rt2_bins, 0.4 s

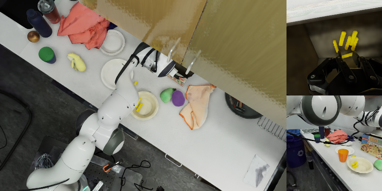R 841 -280 75, 33 -13 -93, 37 93 0, 36. Camera 295 -286 1460, 19 7 -98, 36 -93 0

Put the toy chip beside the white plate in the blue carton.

0 117 131 165 109 85 130 153
